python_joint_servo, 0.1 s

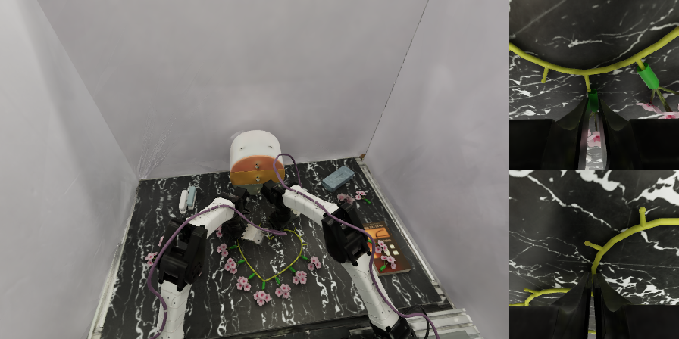R joints 30 139 118 -68 7 89, 400 -51 17, 8 -11 -99, -84 -54 -1, 5. L joints -26 126 96 -55 1 91, 406 134 23, 6 -6 -100, -88 46 -9, 9. Camera -93 58 892, 69 -4 -72, -8 -100 -3
right.servo_j([0.532, 2.432, 2.055, -1.181, 0.127, 1.549])
right.gripper.move(0.005)
left.servo_j([-0.456, 2.202, 1.668, -0.955, 0.020, 1.585])
left.gripper.move(0.009)

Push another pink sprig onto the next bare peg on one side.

right.gripper.move(0.000)
left.servo_j([-0.455, 2.187, 1.669, -0.959, 0.018, 1.583])
left.gripper.move(0.000)
